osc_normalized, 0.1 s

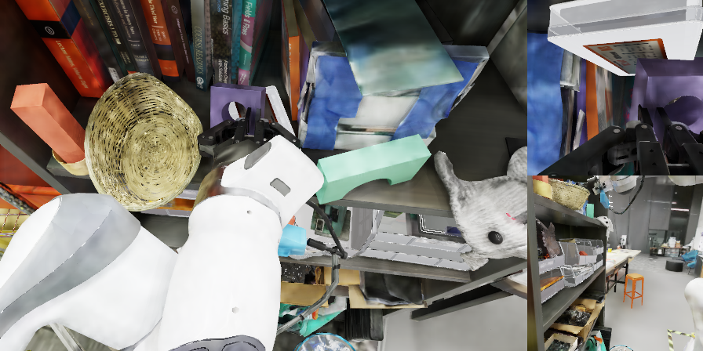R 659 80 462, 74 54 -41, -59 81 -1, 10. Camera 437 -122 858, 36 29 -89, 64 -77 0

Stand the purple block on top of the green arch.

[0.002, -0.001, 0.000, 0.000, 0.000, 0.000, 0.99]
